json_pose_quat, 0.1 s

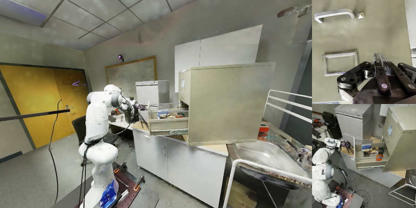R 641 124 337, 52 -77 -37, 85 51 12, 0. Camera -168 -561 658, 80 55 -24, 55 -83 -6
{"arm": {"position": [0.641, 0.124, 0.337], "rotation": [0.511, 0.435, 0.704, -0.232], "gripper": 0.000}}

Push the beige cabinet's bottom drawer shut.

{"arm": {"position": [0.649, 0.110, 0.346], "rotation": [0.529, 0.422, 0.701, -0.227]}}
